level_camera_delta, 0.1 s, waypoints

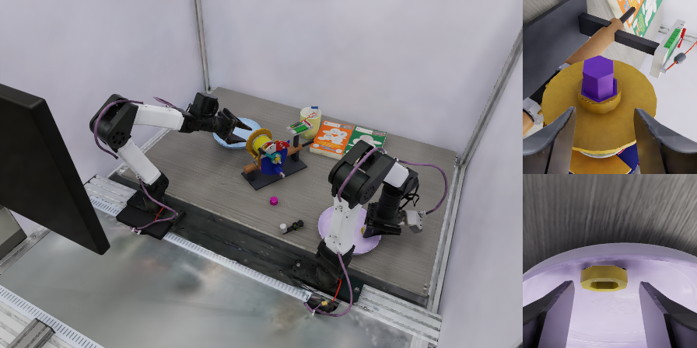R 340 977 779, 1 100 1, -26 1 -96, 49. L -57 841 1099, 72 50 47, 42 -86 28, 39. Camera 1006, 0 69 73, 100 0 0

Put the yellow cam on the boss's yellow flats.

R501501499499499499500 L500501500499500501499
